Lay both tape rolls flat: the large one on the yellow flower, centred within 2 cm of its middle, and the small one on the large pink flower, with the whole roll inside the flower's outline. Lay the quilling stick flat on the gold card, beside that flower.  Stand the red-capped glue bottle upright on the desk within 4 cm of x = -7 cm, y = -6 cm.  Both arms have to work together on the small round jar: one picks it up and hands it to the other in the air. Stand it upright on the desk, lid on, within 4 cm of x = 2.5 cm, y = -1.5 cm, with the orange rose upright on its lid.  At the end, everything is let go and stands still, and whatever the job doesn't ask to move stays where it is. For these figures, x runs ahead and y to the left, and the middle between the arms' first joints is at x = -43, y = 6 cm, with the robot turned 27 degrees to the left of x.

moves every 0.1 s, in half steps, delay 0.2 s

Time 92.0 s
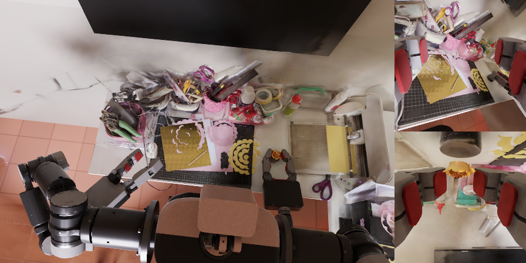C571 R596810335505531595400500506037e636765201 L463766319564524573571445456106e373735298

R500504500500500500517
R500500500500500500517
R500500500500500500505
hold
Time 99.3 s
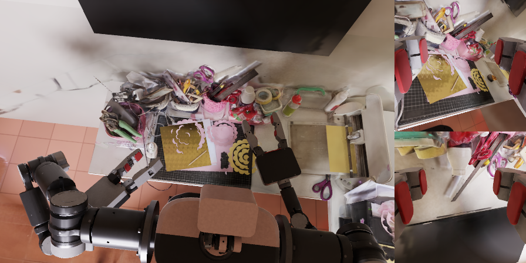C571 R569774364469504595405502469106e633772216 L463766319564524573571445456106e373735298

R473466547504480490500e499512558
R484476547501484487500e494510558
R488478542499484490500e496506559
R498484541498486489500e498504560
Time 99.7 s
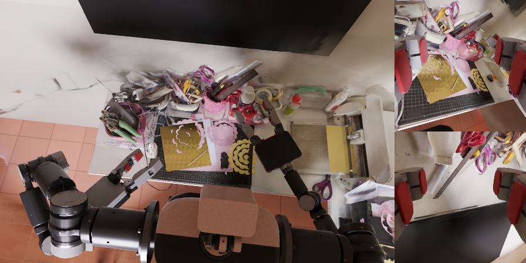C571 R562768373455505589411509455106e633774228 L463766319564524573571445456106e373735298

R508488540493490489500e496500562
R517492537490492489500e496498562
R528496534489496491500e496494559
R532496532488498493500e497492557
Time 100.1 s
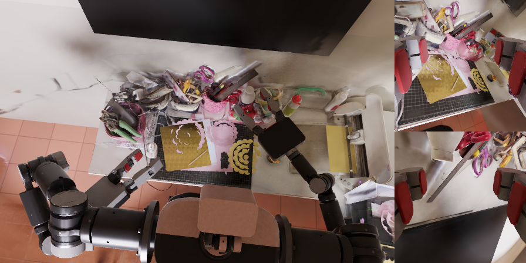C571 R563768381448514584417514446106e632774241 L463766319564524573571445456106e373735298

R538496529488498493500e497490557
R542496524484500495500e495488553
R543496518483504497500e496486552
R543492515486504496500e494486546
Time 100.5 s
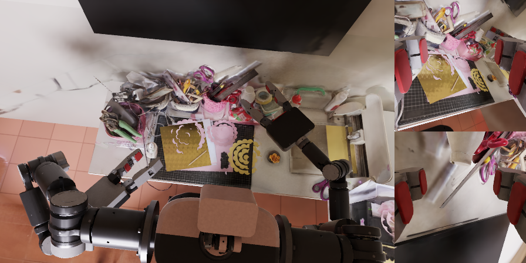C571 R570768386447526581418511443106e632772252 L463766319564524573571445456106e373735298

R541494510487504499500e494486543
R541494507486506500500e495484537
R537496502486504500500e496484536
R531492500489504502500e496486533
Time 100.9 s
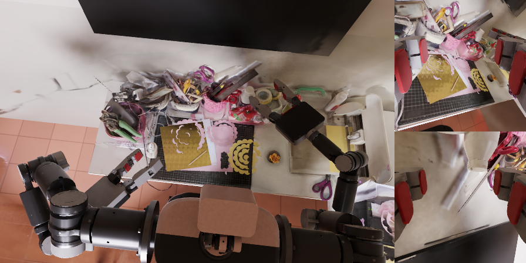C571 R579768388451536579417506445106e631769262 L463766319564524573571445456106e373735298

R527492498489504502500e496488526
R521496497492504502500e497488524
R515494498493504503500e498492515
R512498496494502501500e499492513
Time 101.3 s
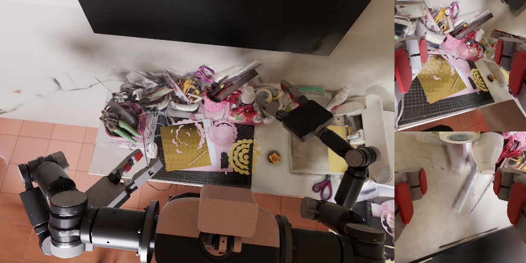C571 R585766388452542577415501447106e630767268 L463766319564524573571445456106e373735298

R508496498e499494509
Re500498504
hold
hold
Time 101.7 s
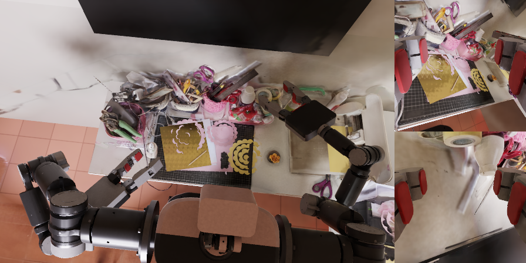C571 R587767387453544577414498448106e630765270 L463766319564524573571445456106e373735298

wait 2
R496502502e501498506
R482502505498494499500e503492514
R467504507498486496500e509482527
R458504511497482493500e514474537
R448508512496478491500e517466544
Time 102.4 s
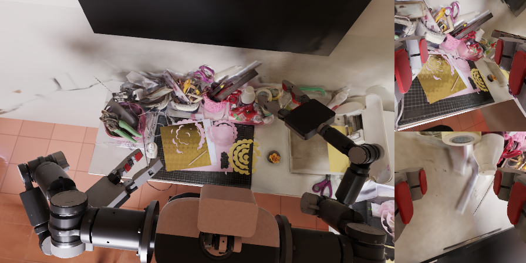C571 R583767388450545574417499444106e630763273 L463766319564524573571445456106e373735298

R446512511495474490500e518458549
R450514508494472487500e521450553
R455516507494472484500e522442554
R466520505494474484500e523436553
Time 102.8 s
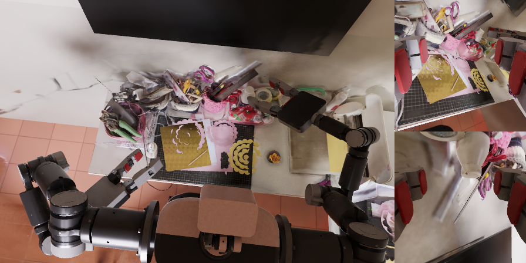C571 R572770390441552562429503430106e634755282 L463766319564524573571445456106e373735298

R481520504492476483500e524432548
R496522502490478482500e522426544
R512520503492482483500e520426539
R527518505492488483500e521428530
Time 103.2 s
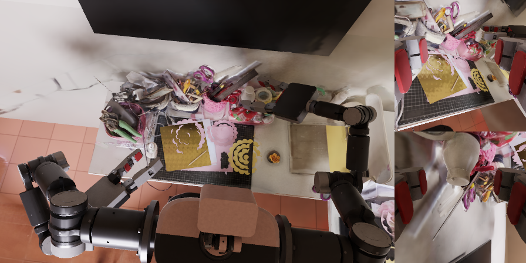C571 R567775390438563547444506417106e639741292 L463766319564524573571445456106e373735298

R537516505491492485500e517428525
R542510505492494486500e513434520
R544506504494496487500e512442515
R540502504496498491500e511452509
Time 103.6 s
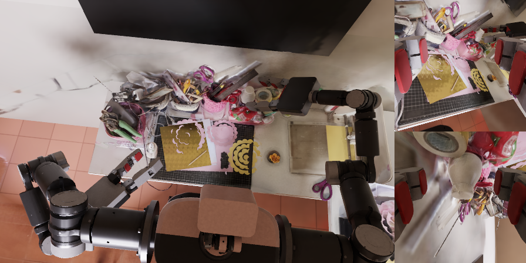C571 R574778391442572538451507413106e642727298 L463766319564524573571445456106e373735298

R533500504497500493500e507466507
R519500503e502478504
R508498503e499490502
hold
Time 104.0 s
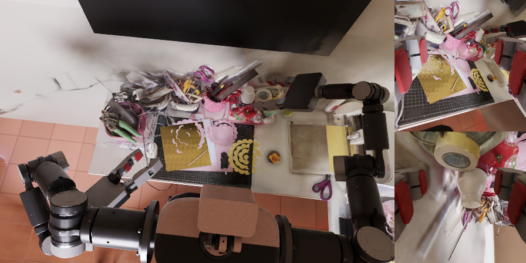C571 R580778392446576536452507413106e644720299 L463766319564524573571445456106e373735298

hold
hold
hold
R498508503500500500480
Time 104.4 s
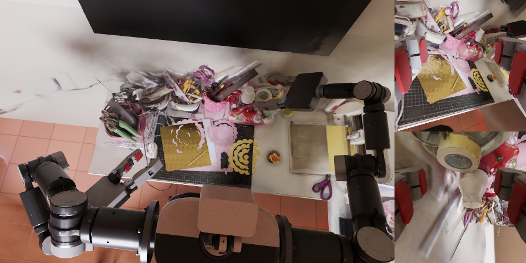C571 R580778392446576536452507413106e644719299 L463766319564524573571445456106e373735298

R497516508500500500480
R496520507500500500506
R497522505
R498522503
R499522502
